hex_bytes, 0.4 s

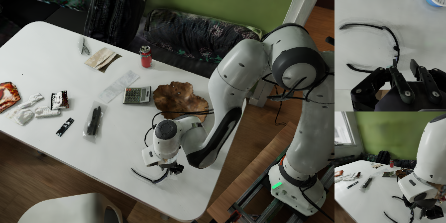R -11 1052 407, 0 100 1, 89 0 -46, 35. Camera 1135, -1 83 55, 100 1 0

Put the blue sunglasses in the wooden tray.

8567DA96980F8017E9A7C
